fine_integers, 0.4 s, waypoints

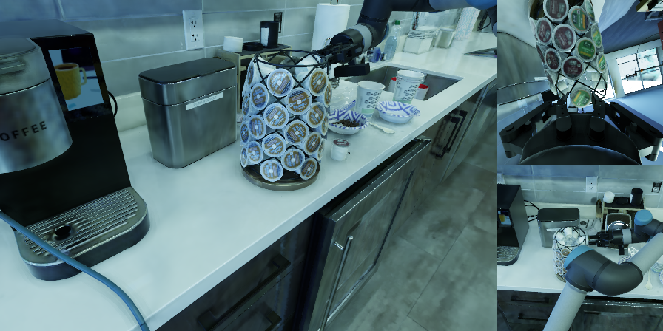R 614 114 246, -32 94 -16, -92 -27 27, 45. Camera 72 569 402, 74 -39 -54, -45 -89 2
61425,11422,24643,-14589,13919,15274,4459

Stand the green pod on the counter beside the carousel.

62871,7063,25254,-15259,14601,14562,422
